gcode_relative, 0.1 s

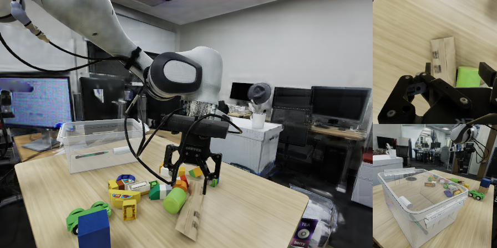R 480 -382 103, -24 -6 -97, -34 94 2, 78. Camera 147 -606 371, 79 57 -24, 60 -80 5

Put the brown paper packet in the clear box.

G91 G1 X-0.5 Y-0.1 Z-0.2 A-0.2 B0.1 C0.1 S78.0
